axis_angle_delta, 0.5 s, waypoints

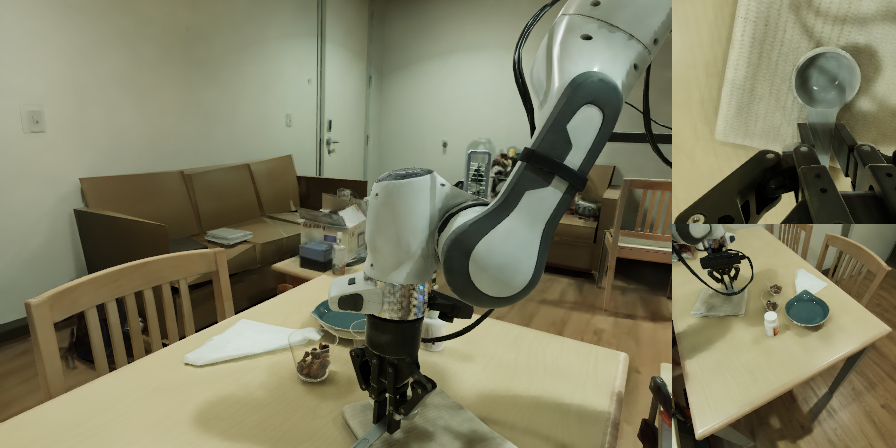R 465 240 43, 2 0 -100, -97 22 -2, 21. Camera 216 754 459, 54 -81 -24, -83 -56 2

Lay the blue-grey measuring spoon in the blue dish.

position: 7.8 -11.6 7.0; rotation: 0.30 0.01 -0.95 8.3; gripper: 0.4
